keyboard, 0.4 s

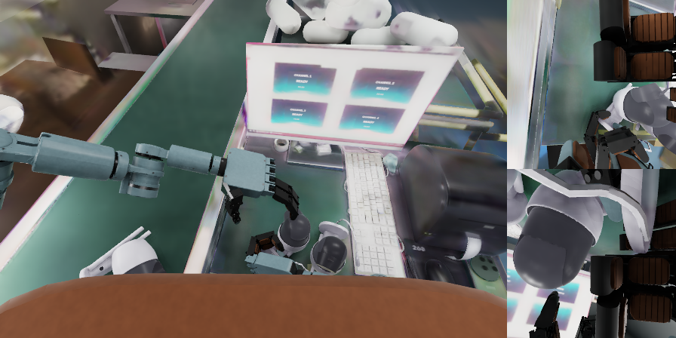R 53 651 247, 36 28 89, 92 6 -39, 8, tips -68 -91 84, -78 -120 115, -53 -125 110, -14 -81 61, 5 -91 52. L 0 537 289, -20 97 -12, 93 23 29, 124, tips -79 55 118, -108 193 102, -84 207 96, -12 82 61, 8 91 52. Base. Camera 689, -1 79 62, 100 1 0

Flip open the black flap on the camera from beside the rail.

R> x8 L> w3 x1
